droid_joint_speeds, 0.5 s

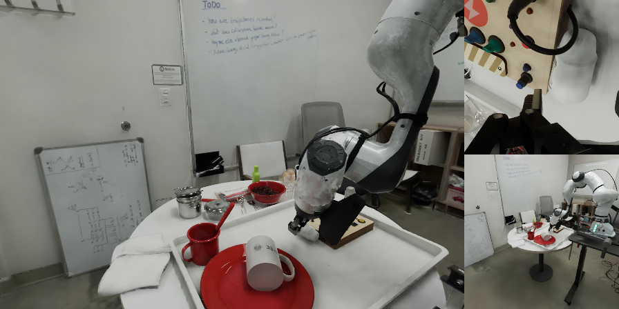R joints -25 53 30 -122 -124 132 96, 558 13 66, 48 -39 -79, -7 88 -48, 63. Camera 127 485 445, 85 -46 -26, -48 -87 -3

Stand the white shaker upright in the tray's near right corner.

[0.02, 0.12, -0.05, 0.10, -0.06, -0.02, 0.02, 0.25]
